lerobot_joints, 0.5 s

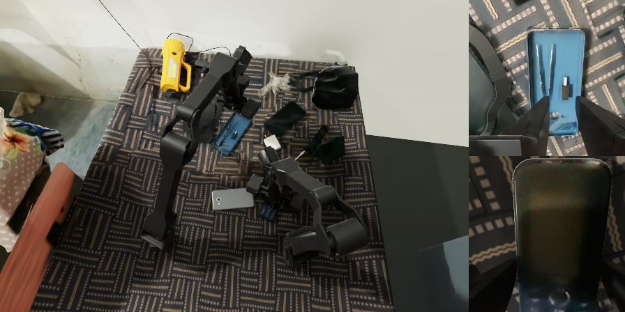R joints 25 79 35 -46 2 46, 172 -134 20, 1 -4 -100, -35 -93 3, 58. L joints -21 127 126 -76 1 5, 444 34 161, 20 -9 -97, -45 -89 -2, 19. Camera -164 -16 897, 50 3 -87, 10 -99 2
{"right_j1.pos": 25.4, "right_j2.pos": 79.1, "right_j3.pos": 35.4, "right_j4.pos": -46.3, "right_j5.pos": 2.2, "right_j6.pos": 46.2, "right_grip.pos": 68, "left_j1.pos": -21.5, "left_j2.pos": 127.0, "left_j3.pos": 126.3, "left_j4.pos": -76.3, "left_j5.pos": 0.5, "left_j6.pos": 5.5, "left_grip.pos": 22}

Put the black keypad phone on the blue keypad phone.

{"right_j1.pos": 24.4, "right_j2.pos": 77.7, "right_j3.pos": 38.3, "right_j4.pos": -50.5, "right_j5.pos": 2.3, "right_j6.pos": 45.3, "right_grip.pos": 82, "left_j1.pos": -21.5, "left_j2.pos": 127.0, "left_j3.pos": 126.3, "left_j4.pos": -76.3, "left_j5.pos": 0.5, "left_j6.pos": 5.5, "left_grip.pos": 23}
